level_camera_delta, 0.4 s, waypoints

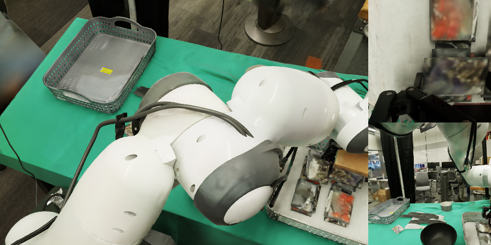R 417 899 445, 5 100 -8, -92 8 38, 80. Camera 961, 0 83 56, 100 0 0

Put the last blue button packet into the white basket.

R498499504506498500500
